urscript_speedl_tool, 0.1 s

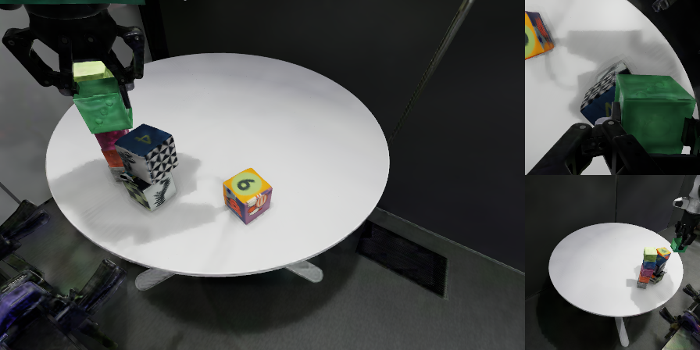R -206 214 319, -3 100 -1, -93 -3 -37, 48. Camera 493, 5 74 67, 100 -7 0

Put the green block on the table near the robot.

speedl(in_tool([0.080, -0.013, 0.264, 0.00, 0.00, 0.00]), a=5)
rq_move(231)
